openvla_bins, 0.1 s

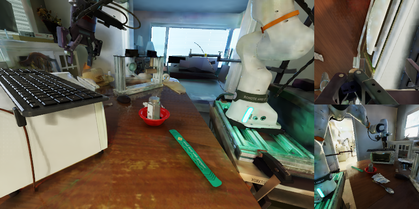R -277 -151 455, -25 92 29, -49 14 -86, 65. Camera 322, 6 -91 -40

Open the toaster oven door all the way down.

130 131 132 127 136 129 183
